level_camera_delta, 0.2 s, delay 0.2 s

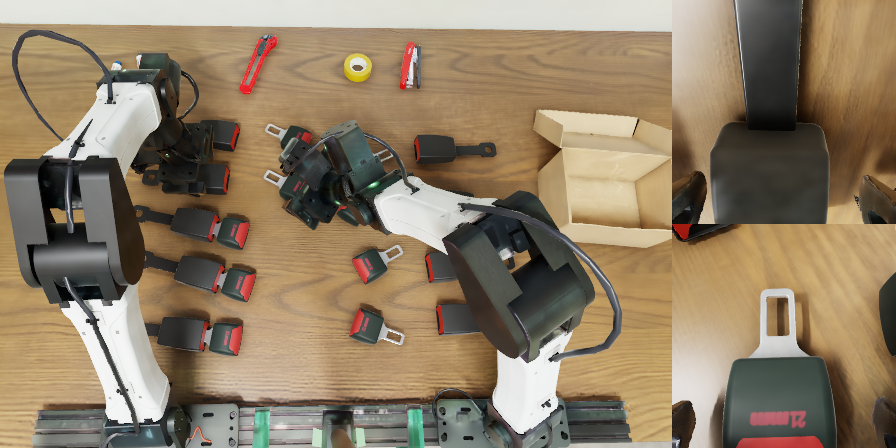R -39 762 333, -60 73 32, 47 0 88, 84. L -213 764 357, 16 99 -1, 6 0 100, 76. Camera 788, 3 94 33, 100 -3 0

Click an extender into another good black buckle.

R498506500500498501501 L502503496499501499501
